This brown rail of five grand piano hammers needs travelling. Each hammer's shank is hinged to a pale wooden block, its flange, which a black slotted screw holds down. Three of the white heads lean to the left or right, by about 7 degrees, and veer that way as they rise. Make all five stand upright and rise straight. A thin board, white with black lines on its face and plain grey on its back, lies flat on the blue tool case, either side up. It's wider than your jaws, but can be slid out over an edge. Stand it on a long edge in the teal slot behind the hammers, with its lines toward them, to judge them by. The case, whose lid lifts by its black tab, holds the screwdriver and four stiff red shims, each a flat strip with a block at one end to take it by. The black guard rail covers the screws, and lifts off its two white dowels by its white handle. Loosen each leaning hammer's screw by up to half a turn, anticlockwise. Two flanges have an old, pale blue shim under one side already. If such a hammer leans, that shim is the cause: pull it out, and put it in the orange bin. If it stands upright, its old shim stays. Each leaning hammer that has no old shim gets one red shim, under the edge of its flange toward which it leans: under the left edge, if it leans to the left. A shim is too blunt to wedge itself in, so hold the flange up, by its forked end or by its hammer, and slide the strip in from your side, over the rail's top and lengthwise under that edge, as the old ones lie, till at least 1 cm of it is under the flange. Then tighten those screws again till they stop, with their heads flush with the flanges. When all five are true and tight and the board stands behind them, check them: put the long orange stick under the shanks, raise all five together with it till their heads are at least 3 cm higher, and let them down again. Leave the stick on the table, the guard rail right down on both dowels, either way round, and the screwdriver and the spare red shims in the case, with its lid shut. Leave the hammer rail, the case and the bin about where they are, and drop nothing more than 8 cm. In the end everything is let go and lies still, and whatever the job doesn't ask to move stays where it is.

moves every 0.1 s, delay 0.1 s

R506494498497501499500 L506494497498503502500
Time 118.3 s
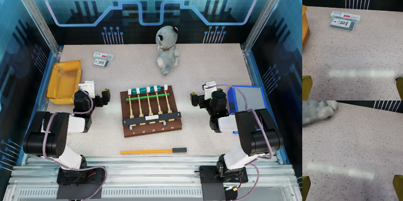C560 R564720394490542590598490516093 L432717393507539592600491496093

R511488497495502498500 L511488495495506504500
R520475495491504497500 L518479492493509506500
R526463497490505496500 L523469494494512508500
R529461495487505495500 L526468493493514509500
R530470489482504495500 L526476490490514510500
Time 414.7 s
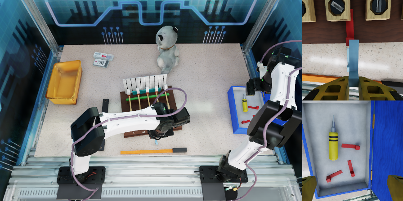C560 R621696374519597512598481492080 L507717337496598519599502512009

R523463496513493484500 L457474515500504500492
R518466497512494486500 L467474515501503498492
R520465499512494485500 L468475515501503498492
R522466500512493484500 L465480514501504499492
R527464498513493483500 L458481517500504500492
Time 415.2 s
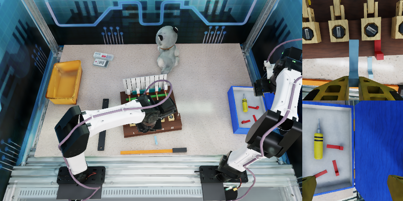C560 R627688372530593522596471495080 L494713342495598519600503509009

R521467500512494485500 L468481514501503499492
R517468503511494486500 L469481514501504498492
R514472505510494488500 L467484514501504498492
R515473503510495488500 L460484517501504499492
R512475502509496490500 L468484516502503498492
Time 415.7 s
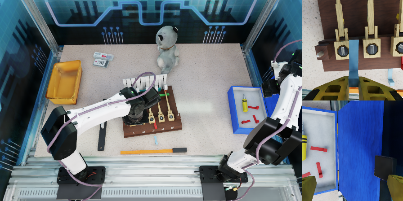C560 R633682370538588530592461497080 L480711349495598517600504508009

R508476504509496491500 L470485516502504498492
R505479506508497493500 L468487516501504498492
R503481506507497494500 L463487520501504498492
R503482505507498494500 L472486516503503497492
R503482505507498494500 L473487515503504497492
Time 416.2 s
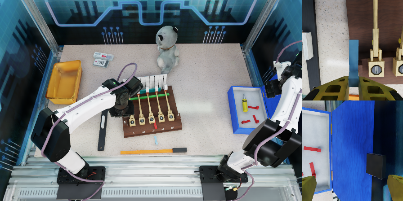C560 R635680369541585532591458497080 L466710356494599516600505508009

R502484505506498495500 L471488516503504497492
R502489503504499497500 L465488522503503497492
R501496503 L473488519504503497492
R501499502 L475488519505504497492
L473488520505504496492
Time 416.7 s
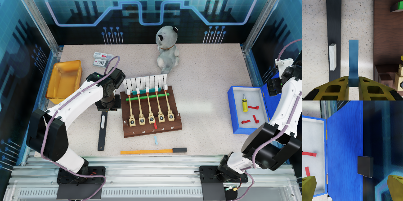C560 R636676370544581538589454496080 L453710362493599513600506507009

L467488524505503496492
L473488521505503497492
L476489521505504497492
L475489524506504497492
L468490529506503497492
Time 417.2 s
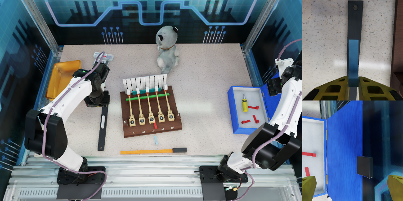C560 R636676370544581538589454496080 L441710367495599512600505506009

L475489528506502498492
L476489529506503498492
L474488531506503498492
L467489533506502498492
L472489529506502498492
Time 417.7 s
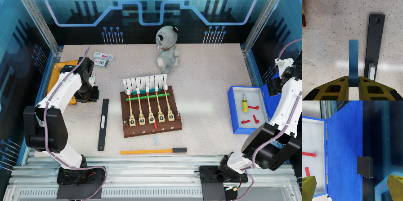C560 R636676370544581538589454496080 L428710373496599511600504507009

L473489527506503498492
L471488528506503498492
L464488532506502498492
L471489525505501499492
R500502500 L472489523505502499492
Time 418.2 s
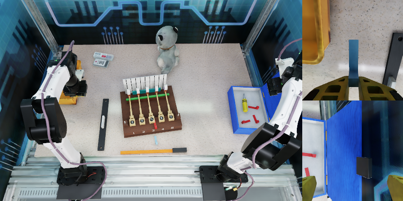C560 R636676370544581538588454496080 L414711381497599512600503508009

R500502500 L470489524505502499492
R500502500 L463488528505501499492
L469490521503500499492
L472490516
L477490513
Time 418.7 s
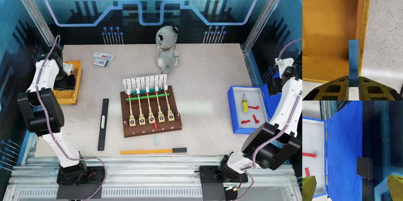C560 R636676371544581538589454496080 L401711389496599514600503509009

L476489514502501498492
L476490512
L481491510
L487491508
L489491507
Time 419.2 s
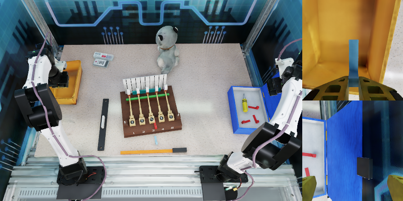C560 R636676371544581538589454496080 L393711393497599514600502509009

L490491507
L489491507
L489491507
L489491506
L491491506
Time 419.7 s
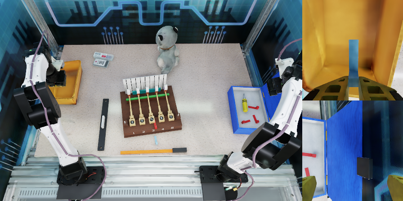C560 R636676371544581538589454496080 L390711394497599513600502508009

L494491505
L496491504
L497491503
L497491503
L497491504
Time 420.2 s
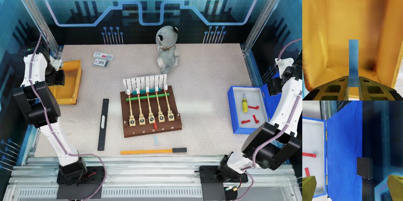C560 R636676371544581538589454496080 L388710395497599513600502508009

L497493503
L499496502
hold
hold
hold
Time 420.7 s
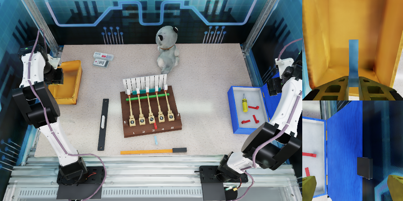C560 R636676370544581538589454496080 L388708395498599515600500508009

hold
R502505500 L498505505
R504509500 L497511510500501500492
R507516500 L495520516500502500492
R509523501 L493527522501504500492
R508527503 L494531520502503501492
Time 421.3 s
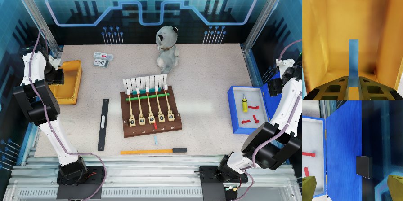C560 R637678370544582537589454495080 L387713397500599512600499507009

R507524505 L495530517504503502492
R505516506502499498500 L496521512504502502492
R504512506502499498500 L498522507503501501492
R503510505502499498500 L499523505
R503510504 L500525503
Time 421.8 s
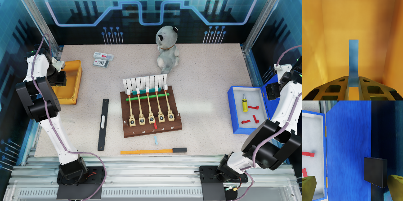C560 R638684370543582536589455496080 L386721401500599514600500504009

R502510503 L500524503
R502508502 L500518503
R501506502 L500516503
R501505502 L500515502
R501505502 L500517501
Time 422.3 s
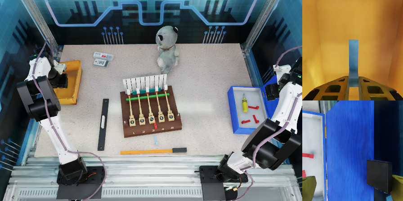C560 R639686370544582537589455495080 L386726402500599514600500504009

R501505502 L501518500
R501505501 L501518500
R500503501 L501514500
L501511500
L501509500
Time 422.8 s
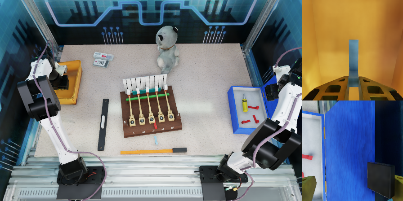C560 R639687371544582537589454495080 L386729402500599514600500504009

L501508500
L501508499
L501508499
L501507499
L500504500
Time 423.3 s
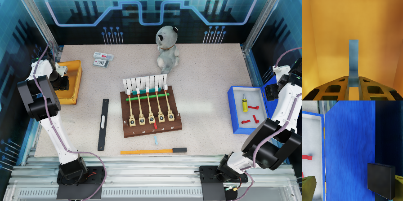C560 R639687371544581537589454496080 L386731401500599514600500504009

L500501502
hold
hold
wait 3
R492499499 L501500500500500500516
R485497500 L501500500500500500516
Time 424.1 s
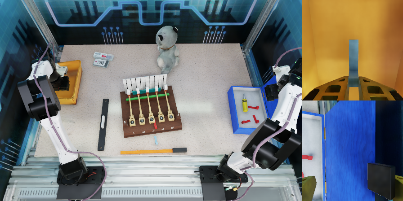C560 R639687371544581538589454496080 L386731402500599515600500504010

R472497501 L500500499500500500513
R463497502
R459500501 L500491499
R460504499499504500500 L501482498
R466509497499506500500 L501468497
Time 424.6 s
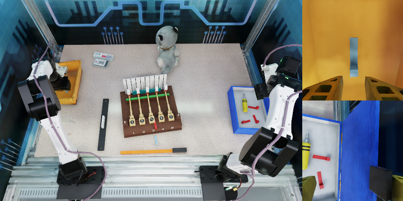C560 R626686373542581541589454500080 L386732402500599515600500504023

R472511497499507500500 L500453497
R479510496499508500500 L500443498
R479513496499508499500 L508440491
R476517496499507499500 L517440482501500501500
R482514496499507499500 L517448481
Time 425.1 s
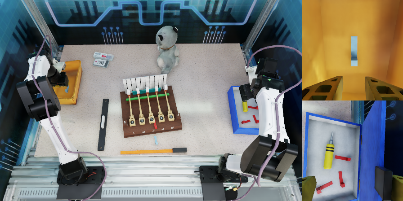C560 R612690373541582541589455501080 L386722402500599514600499504023

R488513498500508498500 L525457479503499502500
R492511499501508497500 L533470476503498503500
R489514499501507497500 L539480470501497503500
R493510500502507497500 L528481480503496504500
R495509502503507497500 L524481485506495504505
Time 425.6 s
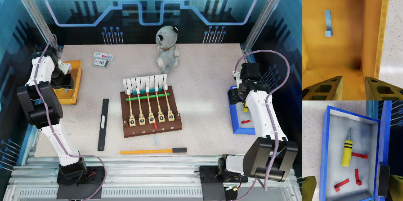C560 R603697372540584538590456503080 L399715392502599510600498502023

R496510503503507497500 L523482485507494505505
R493514503503507497500 L529482480506494506500
R496512503503507497500 L524480486507495505500
R497513503503507496500 L524480487507495505500
R498514504503506496500 L523483485507494505500
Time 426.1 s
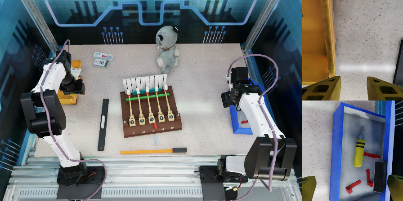C560 R598703372539584538590457502080 L412714384501599511600499502028

R497518504502506496500 L528485480506494505500
R500514504502506496500 L522484485506495505500
R502514505502506496500 L522483486507494504500
R502516506502506496500 L522485485506494504500
R501520505501506496500 L527486480506494504500
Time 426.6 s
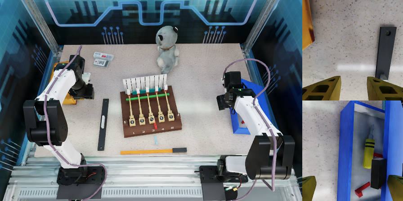C560 R594709371540583539590457501080 L424714377499599512600501503028

R503517505501506496500 L524486484506495504500
R504516505502506496500 L523486484506494503500
R505515506502506496500 L523487483506493503500
R504517506502505496500 L528488479506493503500
R504514506502505496500 L521487484506493503500
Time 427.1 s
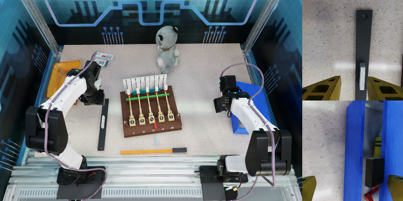C560 R593715371540583538590457500080 L438713370497599513600502502028

R505512505502505496500 L520487484506493503500
R505512506502505496500 L521488483505492503500
R505514505502504496500 L526490479505493503500
R505513505501504496500 L521489482505493502500
R506511504502504496500 L519490481504492503500
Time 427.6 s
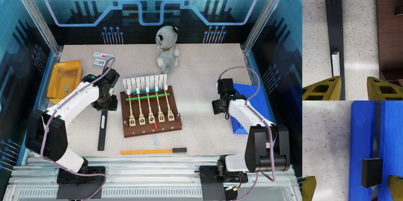C560 R592721372540583538590457500080 L452713363497599515600503502028

R506509505502504496500 L520491480504492503500
R506511504502504496500 L525492476504493503500
R506509504501504496500 L517492481504493503500
R507508504501504496500 L515494482503492503500
R507507504501504496500 L517496482503492503500
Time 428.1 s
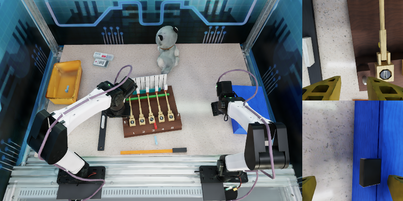C560 R592724372540583539590457499080 L465713356498599516600502503028

R507508504501504496500 L523498479503492503500
R507508503500504496500 L519498483503493503500
R507508501499504496500 L519499486503492503500
R506508500499504496500 L522498488504492503500
R506508499498504497500 L528498486505492502500
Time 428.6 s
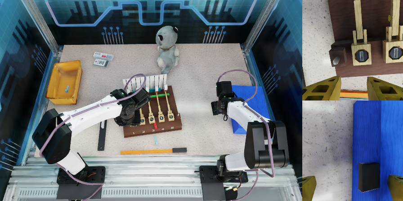C560 R593724373541582541590456498080 L476716347496599515600503505028

R506507499498504497500 L523495490505493502500
R506508498498504497500 L522497491505492501500
R504507498498503498500 L525499492506492500500
R504507497498503498500 L530502488506492500500
R503507497497503499500 L526499491506494500500
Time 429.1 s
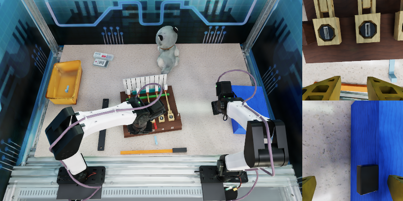C560 R594724374543581541589455497080 L487720339494599514600505507028

R503507497498503499500 L526499495507493498500
R502506497498502500500 L524499497507492498500
R501506497 L524500497507493498500
R501506497 L522500497506494498500
R501506497 L518498500506494498500
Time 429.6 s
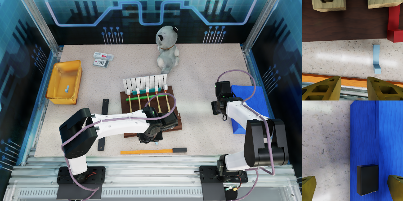C560 R594724374544580541588454497080 L497724332493599514599505510028

R501506497 L515495503506495498500
R501506497 L513495503506495498500
R501506497 L512494503506496498500
R501506497 L511494503506496498500
R501506497 L511494504506497498500
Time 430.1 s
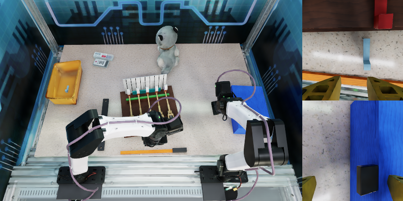C560 R594724374544580541588454497080 L501726330494599514599504513028

R501506497 L511494504506497499500
R501506497 L510494504506497499500
R501506497 L508493505506497499500
R501506497 L505492506506497499500
R501506497 L504491508506497499500
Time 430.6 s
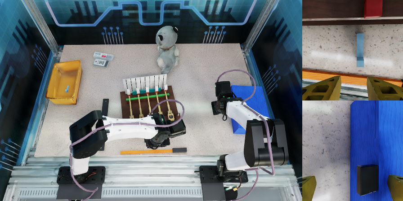C560 R594724374544580541588454497080 L504728329495599514599503514028

R501506497 L503491508506498499500
R501506497 L503491508506498500500
R501506497 L503491508506498500500
R501506497 L502492506505498500500
R501506497 L499495504503499501500
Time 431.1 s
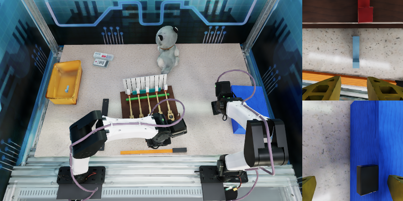C560 R594724374544580541588454497080 L505726330496598518599501516028

R501506497 L497498501
R501506497 L497498500
R501506497 L497499499
R501506497 L497500499
R501506497 L498500499
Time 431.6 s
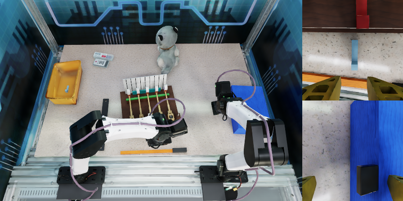C560 R594724374544580541588454497080 L505725331495598520599501516028

R501506497
R501506497
R501506497
R501506497
R501506497
R501498497 L501505499
R501490497 L502511498
R500482496497500502480 L502517497
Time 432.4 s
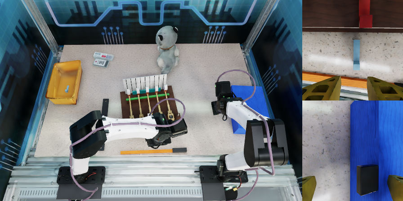C560 R594724374544580540588454497080 L505725331494598520599502516028

R499473497497498504480 L503522497
R495468496497493509489 L502524497
R492464497497487513500 L501524498
R488466497496482517500 L501522499
R484469496495479519500 L501520499
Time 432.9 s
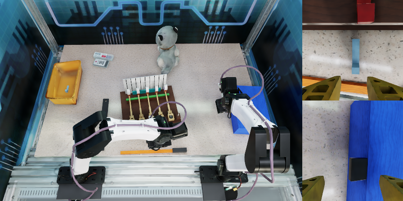C560 R593719372537585538591460501061 L505730330494598520599503516028

R481473494495477519500 L500519499
R480475493495477519500 L500518499
R482478495497481515500 L500515499
R483479497498482513500 L500513499
R484480497499484512500 L499511499
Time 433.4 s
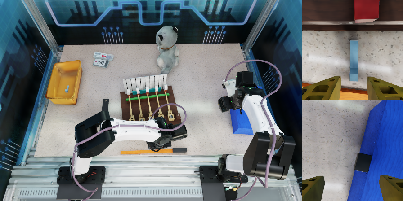C560 R590711370509593537596482522061 L506734330494598520599502516028

R487480498499485511500 L498510498
R488481498499486510500 L497510498
R488483498499487510500 L497510498
R488485498498487511500 L498508499
R489486498498488510500 L501504499
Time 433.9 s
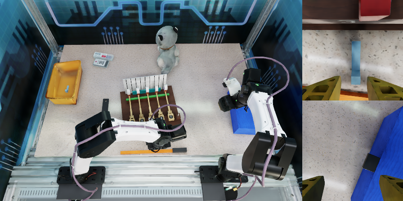C560 R587707369494593535593493535061 L505735330494598520599503516028

R491487499500491507500 L501502500
R492489499500493505500
R494490500501495504500
R496490501501496503500
R497490502502497502500
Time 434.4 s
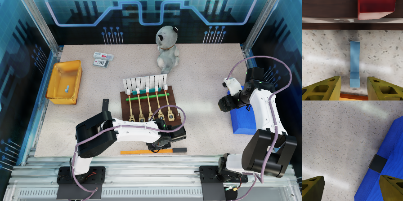C560 R586706368486594532591499541061 L505736330495598520599502516028

R497490503502497502500
R498492503501498502500
R498495501
hold
hold
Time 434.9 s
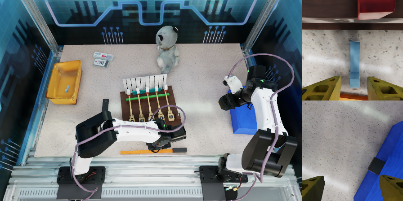C560 R585703369484593533590500543061 L505736330495598520599502516028

hold
hold
hold
L500499499500501500472
L499499499500500500472
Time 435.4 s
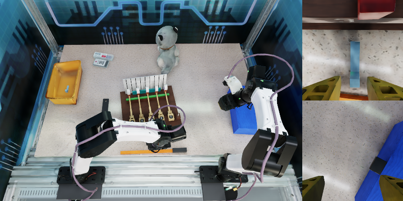C560 R585703369483593533590501543061 L505736330495598520599502516019

L500499499500500500490
L500500499499500500492
L499499499500500500492
L499500499500500500492
L499500499
L499499500
R495502496501497500473 L500499500
R489504491501493500473 L499500499
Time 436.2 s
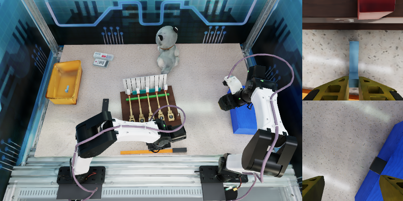C560 R585703369483593533590501543054 L505736330495598520599502516009

R478507482501486500486 L499492499
R469509473502480501500 L500485500
R472505478503483501500 L500485499
R471505477503481501500 L500472500
R469508474502479501500 L502459500
